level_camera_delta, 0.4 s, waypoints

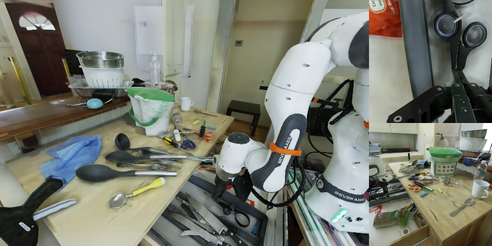R 177 600 443, -6 100 5, -63 0 -78, 3. Camera 440, 2 44 90, 100 -5 0

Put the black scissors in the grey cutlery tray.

R493510507500500501522
